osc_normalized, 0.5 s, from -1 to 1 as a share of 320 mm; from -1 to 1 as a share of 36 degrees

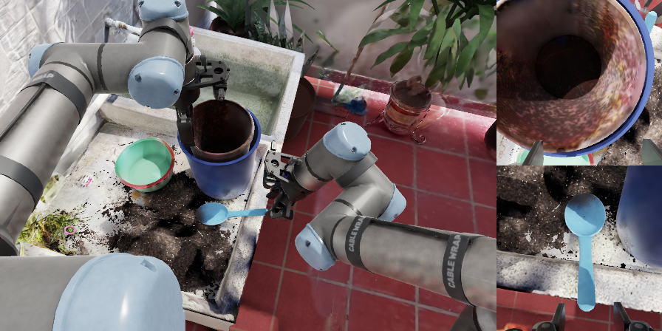R 422 -43 100, 10 41 -91, 98 -18 2, 48. L 544 137 255, 1 -1 -100, -100 -4 -1, 88. Camera 1 42 884, 57 -4 -82, -7 -100 0

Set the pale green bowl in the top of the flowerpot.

[0.000, 0.000, 0.000, 0.000, 0.000, 0.000, -0.10, 0.032, 0.067, -0.054, -0.011, 0.047, 0.065, -1.00]
